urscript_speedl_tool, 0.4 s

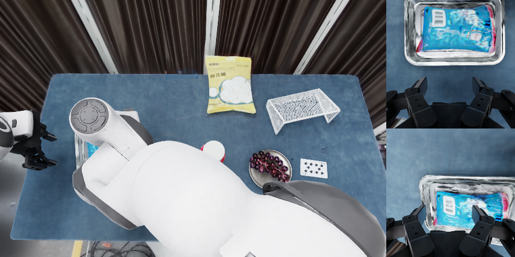R -260 745 284, -19 95 23, 18 27 -95, 70. L -437 750 246, 24 97 5, 22 0 -97, 70. Camera 863, -2 92 39, 100 2 0

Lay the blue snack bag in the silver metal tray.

speedl(in_tool([-0.001, 0.000, 0.000, 0.00, 0.00, 0.00]), a=5) # right
rq_move(46) # right
speedl(in_tool([-0.002, -0.002, 0.001, 0.00, 0.00, 0.00]), a=5) # left
rq_move(45) # left
